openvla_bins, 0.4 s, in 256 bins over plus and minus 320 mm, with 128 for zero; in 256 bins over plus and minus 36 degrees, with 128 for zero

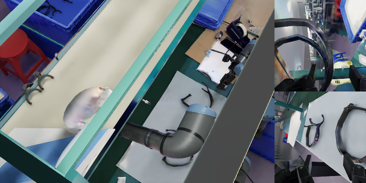R 471 -21 1565, -63 77 10, 5 -8 100, 54. L -339 41 1278, -99 13 8, 13 44 89, 55. Camera 1555, 0 -43 -90

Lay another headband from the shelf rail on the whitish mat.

128 128 128 128 128 128 158 122 127 128 128 135 124 158
